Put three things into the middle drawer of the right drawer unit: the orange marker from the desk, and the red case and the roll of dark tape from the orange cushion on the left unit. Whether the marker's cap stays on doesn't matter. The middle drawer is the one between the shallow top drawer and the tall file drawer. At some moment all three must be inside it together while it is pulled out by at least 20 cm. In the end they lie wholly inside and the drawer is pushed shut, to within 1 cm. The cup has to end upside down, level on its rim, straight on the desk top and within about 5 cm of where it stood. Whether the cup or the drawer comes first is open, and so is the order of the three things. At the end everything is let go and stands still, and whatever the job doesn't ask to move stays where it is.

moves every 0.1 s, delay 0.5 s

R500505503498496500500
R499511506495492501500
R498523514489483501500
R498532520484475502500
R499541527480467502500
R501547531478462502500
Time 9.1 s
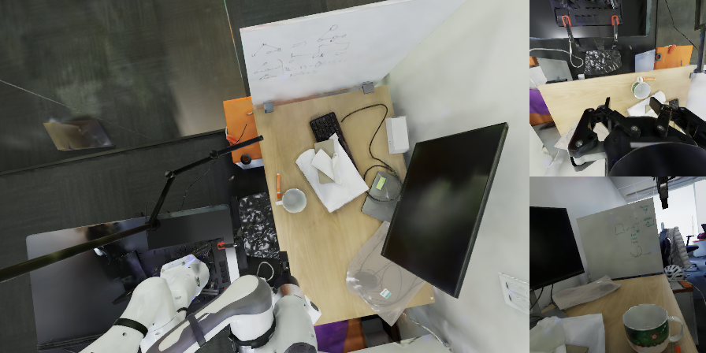C587 R515690181498599514492486599088e407586145

R503549533478459502500
R504550534478458502500
R504549534479457501493
R504549535479457501493
R503548535480456500491
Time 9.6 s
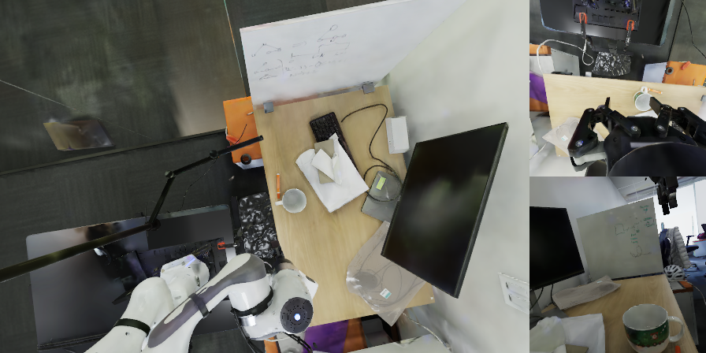C587 R512700186494600496468502595088e414585148

R503547535481456500500
R502546535482457499493
R500545535482457498500
R499543535483457497492
R498542535484457496495
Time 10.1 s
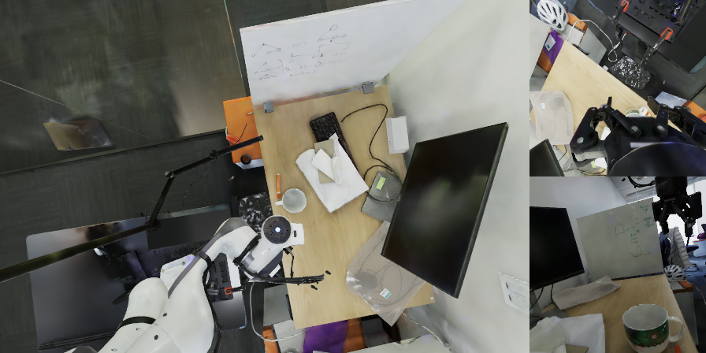C587 R510718196504594466425525561080e431587158

R498539533485457496492
R497538532486458496500
R497535529486458495492
R497533527485458495495
R496530523485458494491
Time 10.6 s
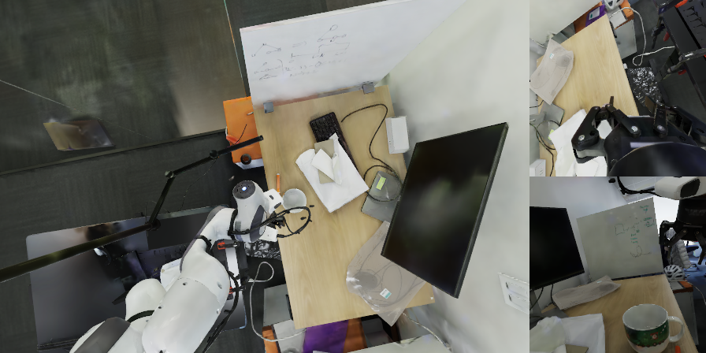C587 R508735206529583453406534502071e445593169

R497527519484458493495
R497524516483457492491
R498523514482457492495
R499521513481458492493
R501521512481459492500
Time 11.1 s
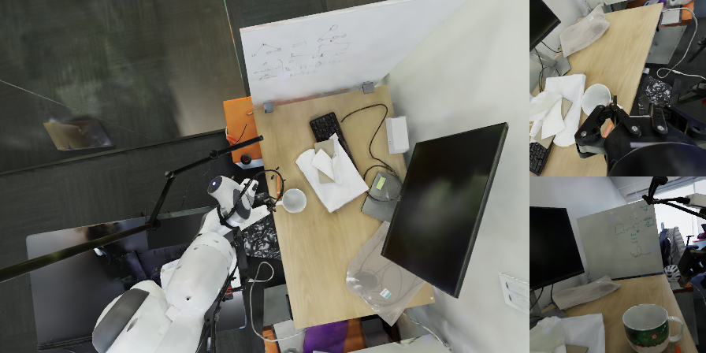C587 R506749217557573463423532444059e452600180

R503519510482462492500
R505519509484466492500
R508518508486471493500
R510519507488476494500
R512516506492483495500
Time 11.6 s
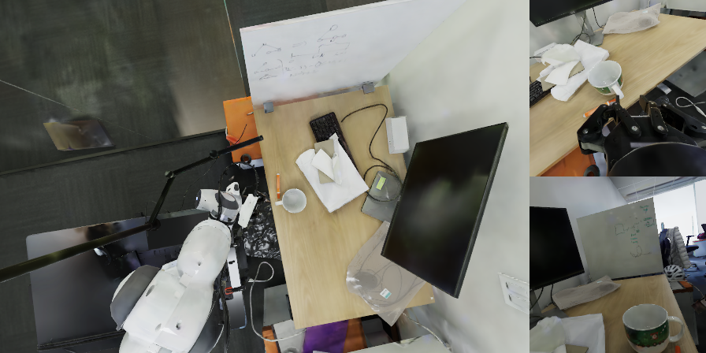C587 R505759223577562487468520408049e455607189

R513515506494489496500
R510509507497494497500
R507505508498496498500
R505502508499497498500
R504500507499497498500
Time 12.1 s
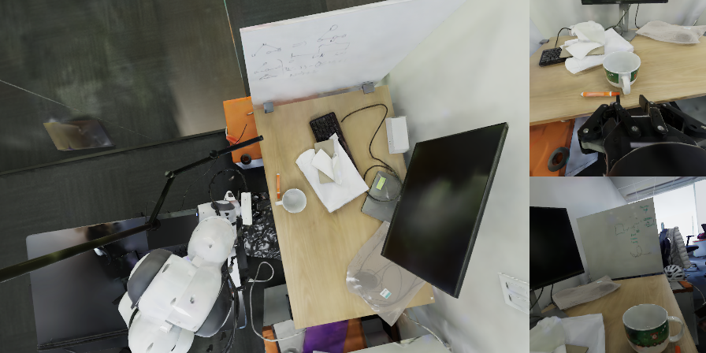C587 R507766225582556508506504400048e458614194

R504499505
R504499505
R503500504
R502500502
hold
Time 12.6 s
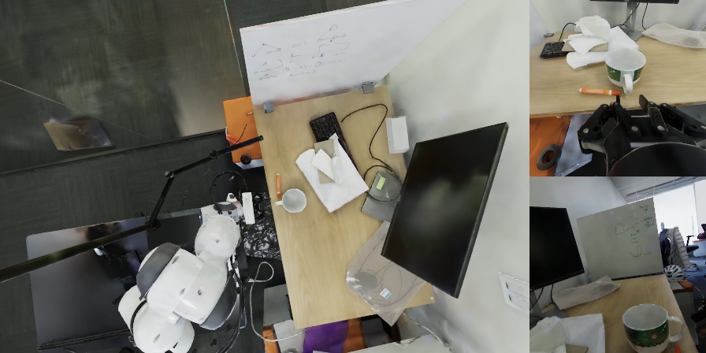C587 R509769226582556511512501401048e460617196

hold
hold
hold
hold
R507504500
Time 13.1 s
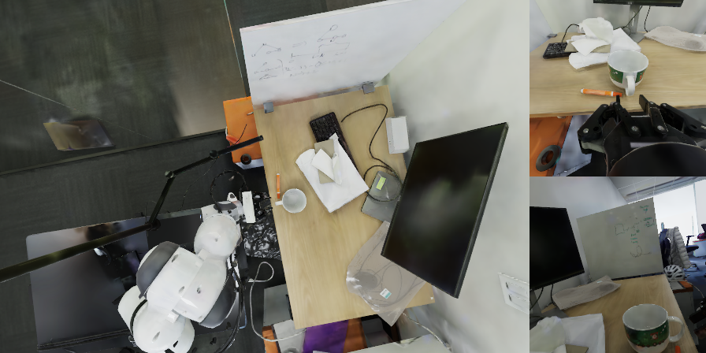C587 R510769227583554512514500401048e460617197

R514508500500499500500
R523514499500498501491
R528519498500498501491
R525519498500499502490
R520519498501500503500
R510515499501501504500
R504510499501501504500
R500507499501502504500
R498505499501502504500
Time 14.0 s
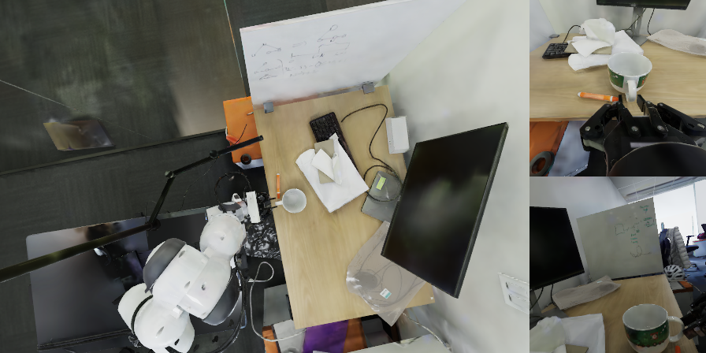C587 R517771227584552515518499402039e462620197

R498504499501502504464
R498504498501502504464
R499503498501502503466
R500502498501502502476
R499501499501501502483
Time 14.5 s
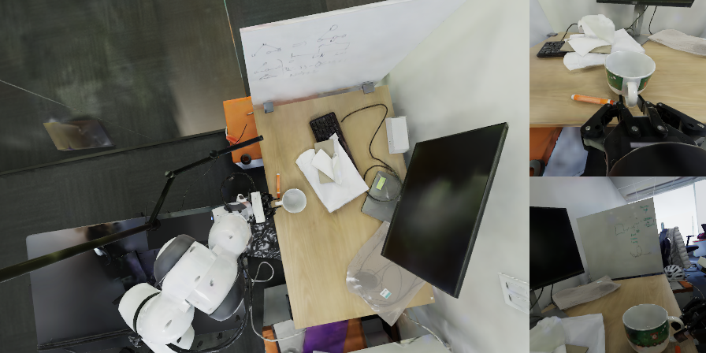C587 R521774227584552515519498402036e465623198

R499501499501501501483
R499501499501501501483
hold
hold
hold
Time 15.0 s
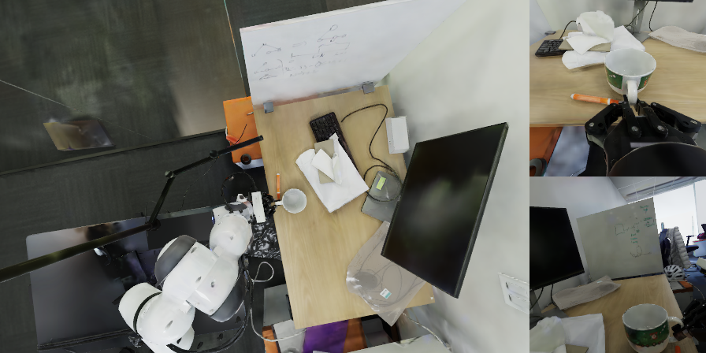C587 R520775227583554515518499402017e465623197

hold
hold
hold
hold
hold
hold
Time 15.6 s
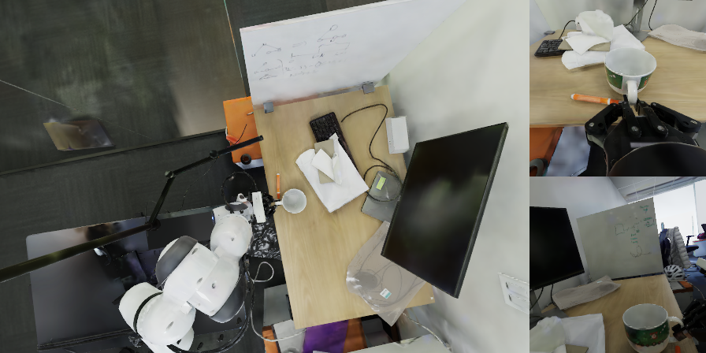C587 R520775227583554514517500401017e466623197

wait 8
R499490499500500501490
R499480498499501503490
R499461499499505508490
R500442499498507511490
R505432502497511515490
R509427505497512517490
R511435507498512517490
R512446508499511516490
R513459507499509515490
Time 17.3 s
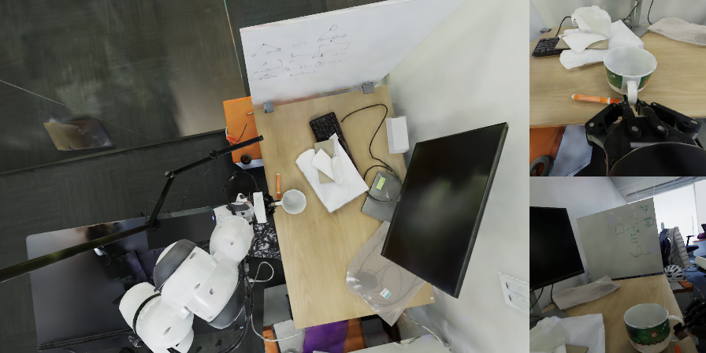C587 R519774227579560512514502401017e465620194

R512469507499508514490
R513474508499507513490
R514476508500507512490
R514476509500506512490
R513476509501506512490
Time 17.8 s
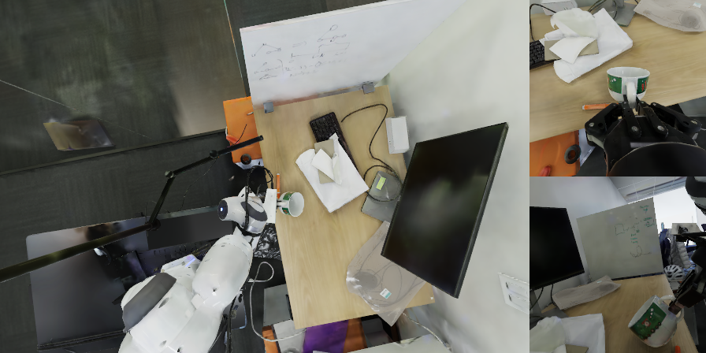C587 R520757227561579499494503400018e459605181

R512477509501506513490
R511478509502506513490
R511479509502506514490
R510480509502507515490
R510481509503509518490
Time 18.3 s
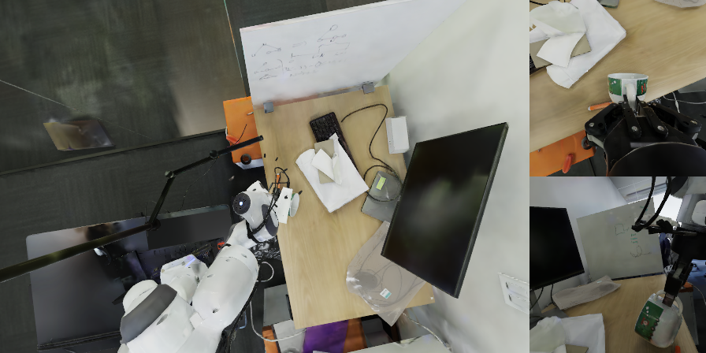C587 R522752229542590494479503402017e459602176

R509483510504510520490
R509486513507512524490
R509489517510513528490
R509492521514514530490
R510493525517515532490
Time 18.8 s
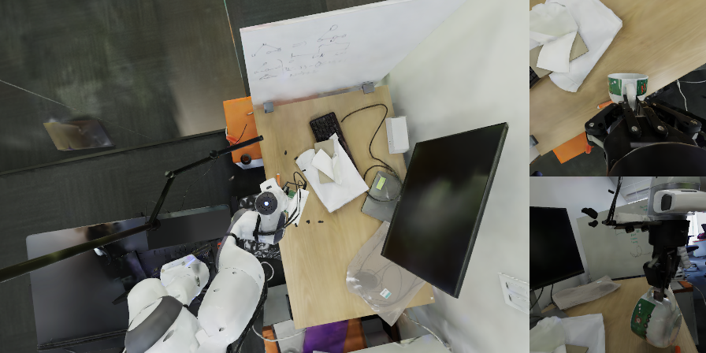C587 R525747232523597497464505407017e462602170

R508495527520516532490
R507495530523516532490
R505495531526516530490
R503495532528516529490
R501494531530515526490
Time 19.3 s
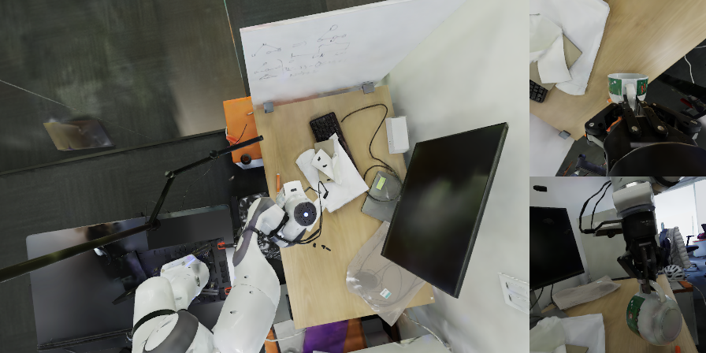C587 R530743234496600508442504418017e469605162

R499492531530514524490
R497491529531513521490
R496490528531512518490
R496490526530511515490
R496490524528511512490
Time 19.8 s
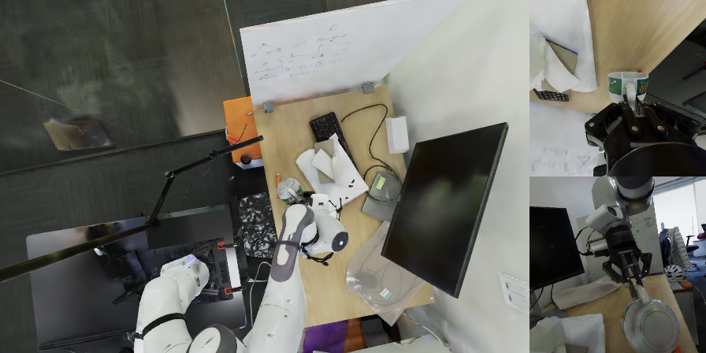C587 R535745238472587540420502440018e482616149

R494490523526509510490
R491489521525508508490
R490490515522506506490
R491492508520505504490
R493496499515502502490
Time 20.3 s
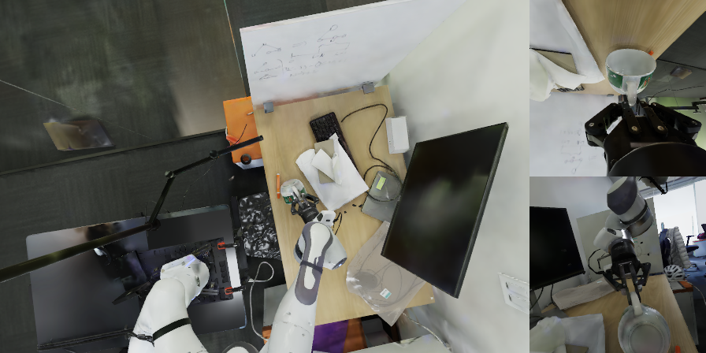C587 R537747241468563571408499460018e490631133

R495499493511500500490
R495502488507498499490
R496505485505496498490
R496509482503495498490
R496511479502494498490
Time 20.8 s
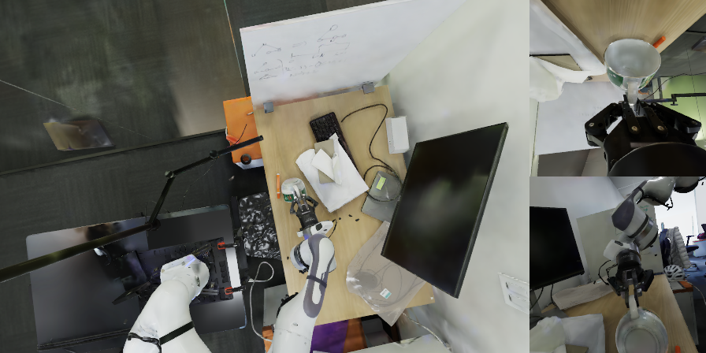C587 R538748242475543587404498473018e492644121

R497516475500494497490
R497520473498493497490
R497527470496493496490
R497533469495492495490
R496539469494491495490
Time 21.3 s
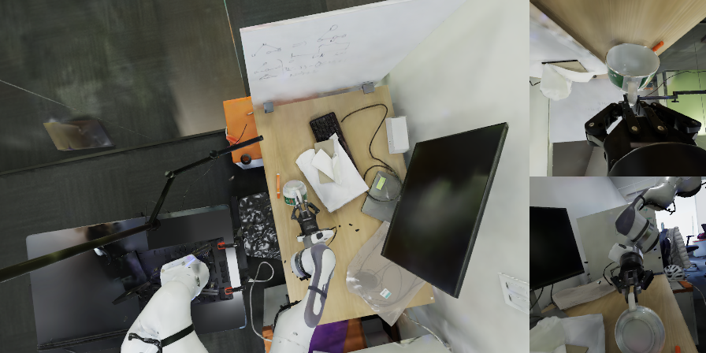C587 R540749236479538590403498478018e490647114

R495541472494491496490
R494539479496491497490
R495535487498491498490
R495529494500491498490
R495525499501491498490
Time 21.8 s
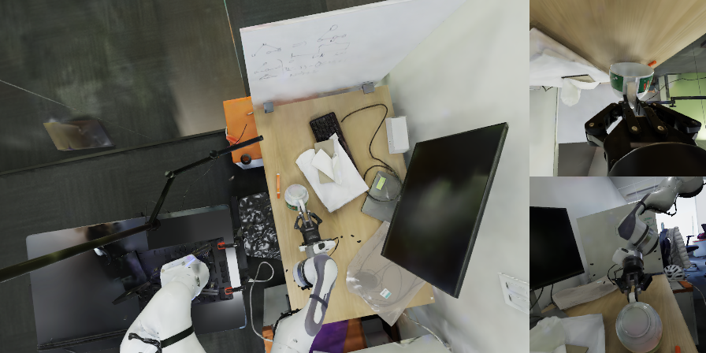C587 R545756223481542589402498480018e489648111

R495518503502491499490
R494513505502491499490
R493506508503492499490
R492502510503492499490
R492499511503492499490
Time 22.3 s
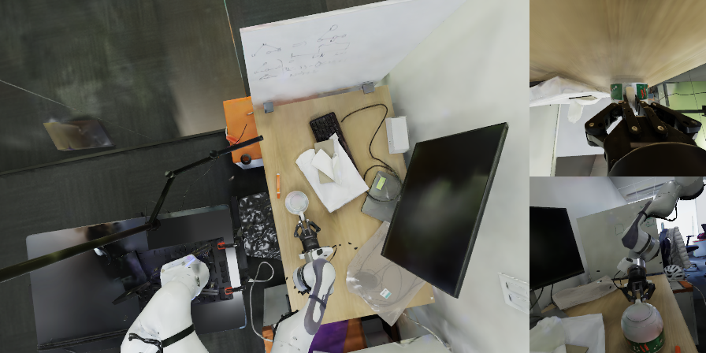C587 R546771211482550585402499480018e490652110

R492498511503492499490
R492498511503492499531
R492498511503492500531
R491498511503493500531
R493499508502495500521
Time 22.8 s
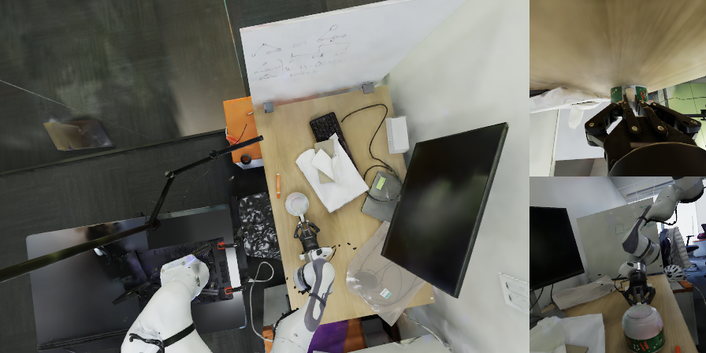C587 R547775209481550584402499479017e491655111

R495500504501497500512
R497500499
R499500498
R499499498
hold
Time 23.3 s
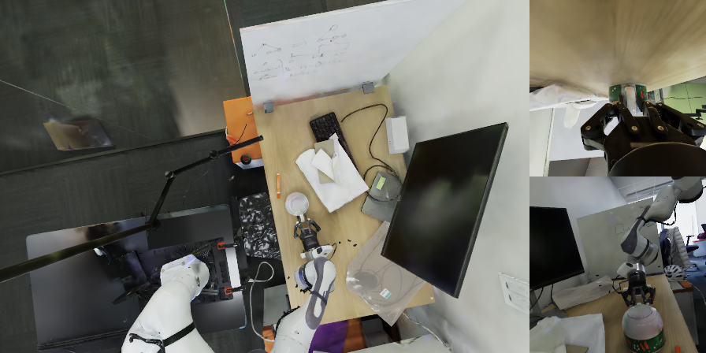C587 R545775212477549584404500474045e491656113

hold
hold
hold
hold
hold
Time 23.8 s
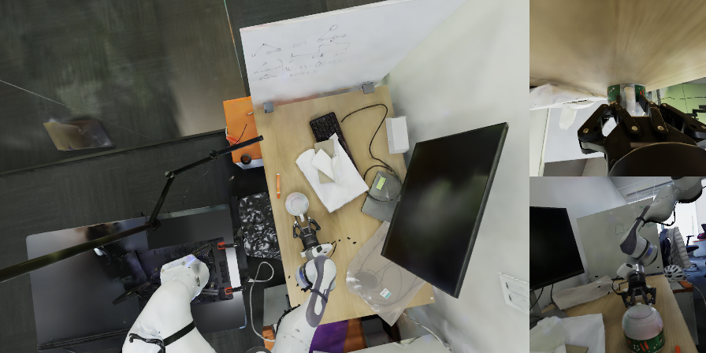C587 R545775212476549584404500472048e492656114

hold
hold
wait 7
R503496492499501501500
R504490484498501502500
R505480465493504510500
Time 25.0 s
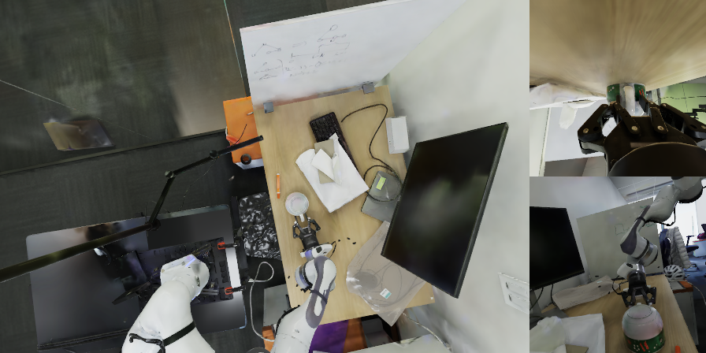C587 R544775212476548584404500472048e491655113

R503470449488506519500
R499464434483510528500
R495463426479513534500
R490464424478517538500
R487466426479520540500
R486468426482524540500
R486469426485527539500
R487471424489532536500
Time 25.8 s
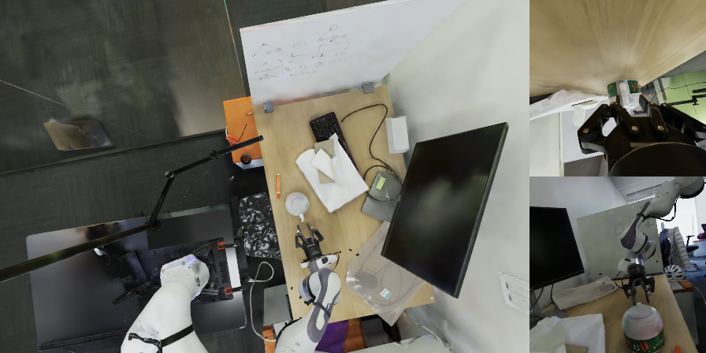C587 R546768198474549583404481481048e489649110

R487471421492535534500
R487472419496539530500
R487472417498541527500
R488473417500544523500
R488474418501545521500
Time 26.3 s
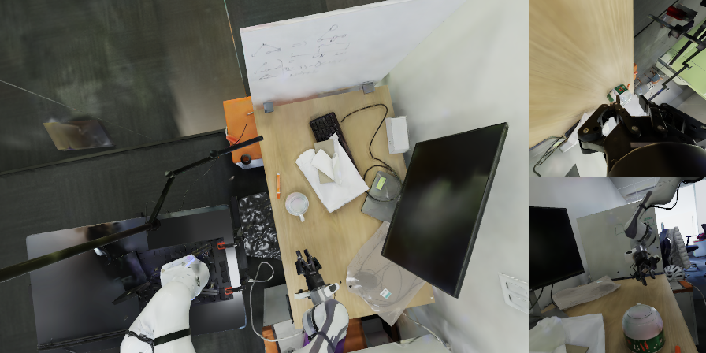C587 R542758169470553579423438512048e482634108

R488477419502546517500
R488480420502547515500
R488485419502548512500
R487490418501548511500
R486495416500548510500
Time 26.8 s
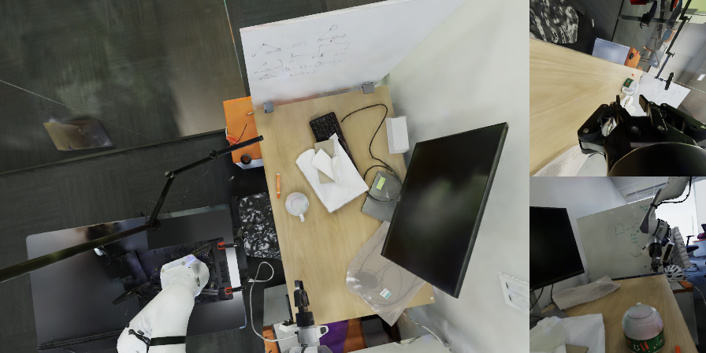C587 R537752137493549587462418543048e470625099

R484499414499548509500
R482504413498548509500
R479509412497548508500
R476516413496546508500
R473522414495544508500
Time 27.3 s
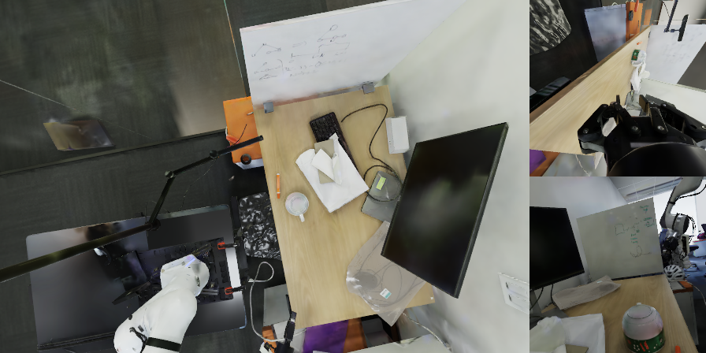C587 R531748104537547580503413549048e455618092

R469530416492541508500
R467537419491538509500
R464547424490535509500
R463555427490532510500
R461565431489529511500
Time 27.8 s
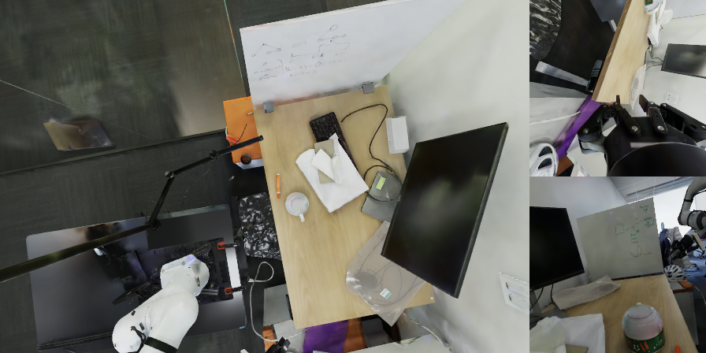C587 R523753071571553546538416538048e444615089

R460571432489527513500
R459579440489523515500
R457584447489519517500
R456590462490513520500
R456594473491508522500
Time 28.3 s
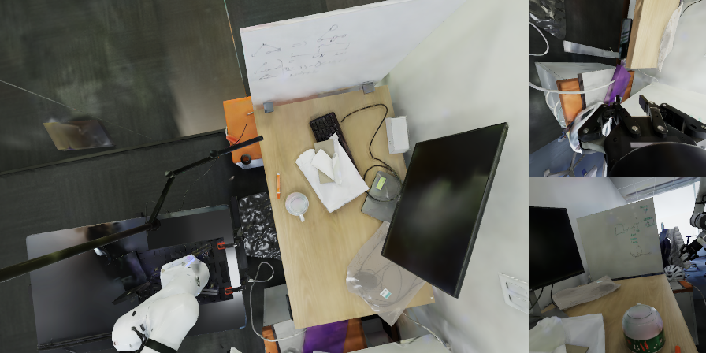C587 R508766044577564504561425523048e442619085

R460595492494500525500
R463596505496494527500
R472591520497488528500
R480586530498484527500
R501572536498481524500
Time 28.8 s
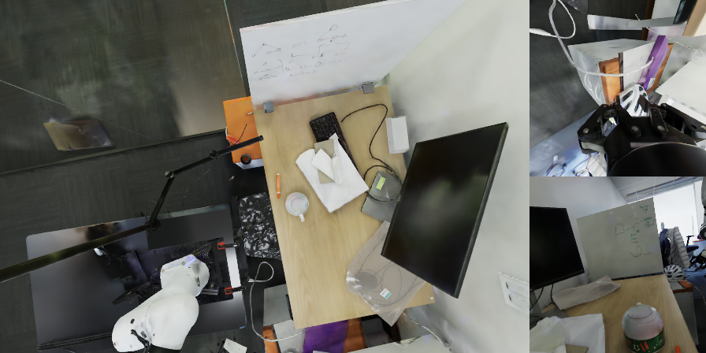C587 R488796026560576475580441513048e447638077

R519560538497480520500
R537545530496483514500
R547534523494486510500
R542531511494490506500
R533531502494493504500
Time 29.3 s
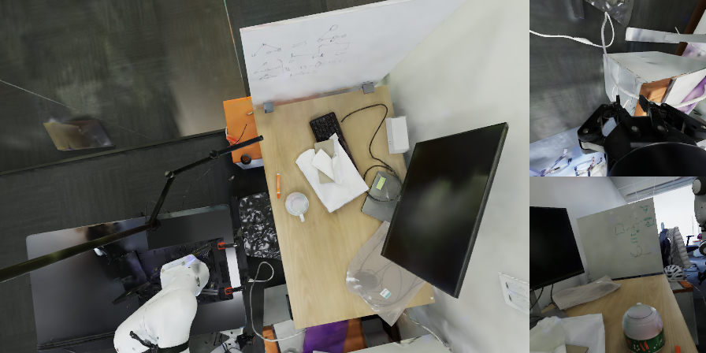C587 R477827038539590482590466526048e460659078

R517530494495497503500
R505528489496500503500
R498521488496502503500
R497514489497502503500
R499508490497502503500
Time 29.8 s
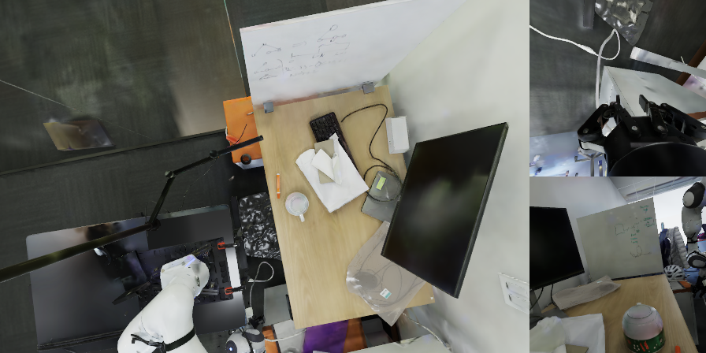C587 R492839050534593488587474543048e473672087

R501504492497502503500
R500503492497502503500
R500503493498502503500
R500503495498501502500
R500503498
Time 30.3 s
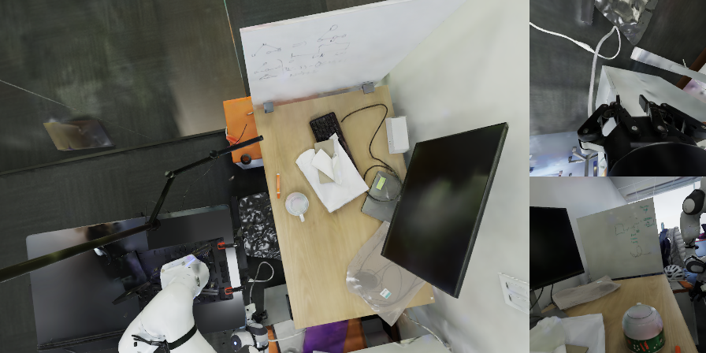C587 R495846050534593487585475546048e475680090

R499502499
hold
hold
hold
hold
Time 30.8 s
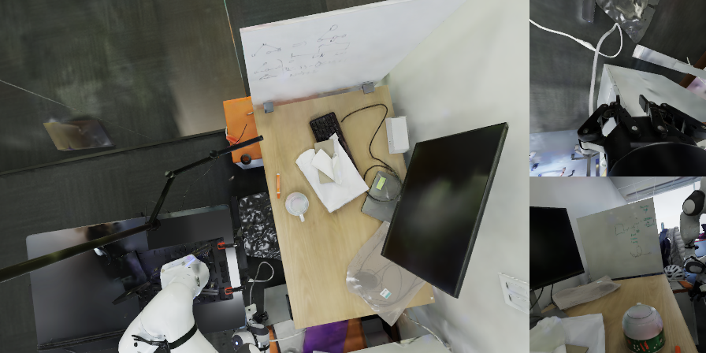C587 R495846048532593485586477545048e476681091

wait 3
R502501496498499502500
R503503492495499504500
R504507485490499508500
R506511481487498511500
R507514482487497511500
R508515484489497510500
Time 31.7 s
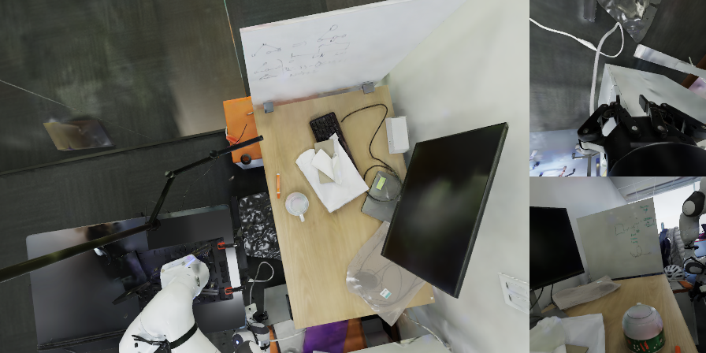C587 R495847048531594484587479545048e477683093

R506514485492497507500
R503512484495499505500
R500509483497500502500
R498507482
R498505486
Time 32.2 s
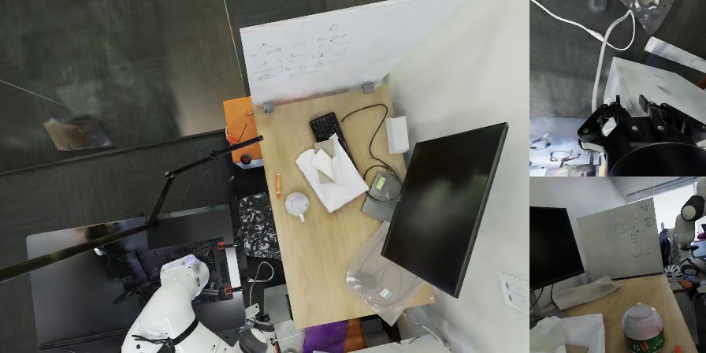C587 R496847042522594473588493547048e480687099

R498504490
R498503493
R499502494
R499502494
R500501494
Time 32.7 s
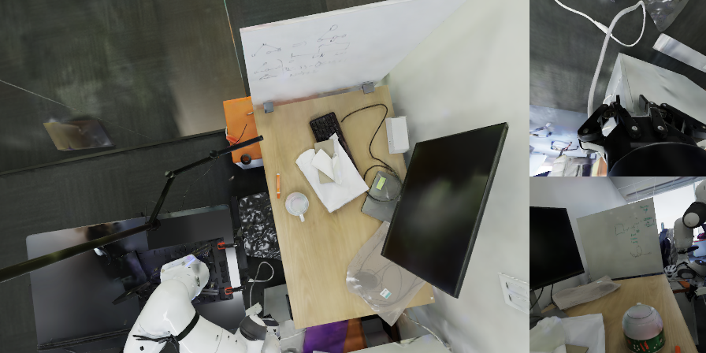C587 R498850039518593468586500550048e481694104

R500500494
R501499495
R503498496
R504497496
R504497497
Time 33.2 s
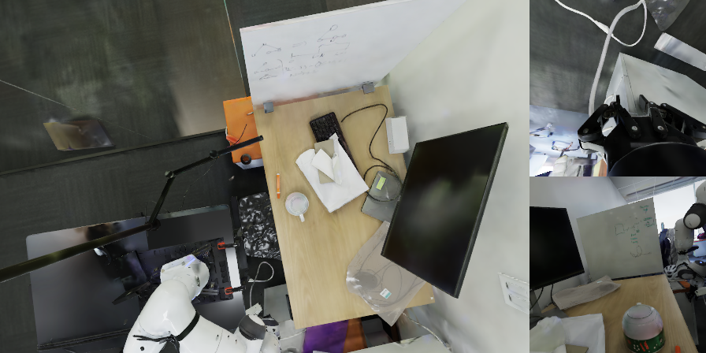C587 R497851038518593468587501550048e480696103

R504497497
R504497497
R502497496
R499497496
R495497495
R490497494
R486497493
R484499497
R477500498
R470500497
R460499493
